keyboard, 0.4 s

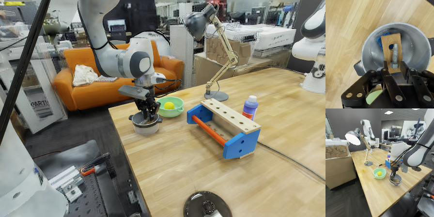R -88 404 645, 0 100 -1, -83 0 56, 33. Camera 451, -3 49 87, 100 5 0

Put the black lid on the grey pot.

> d1 r43 s16
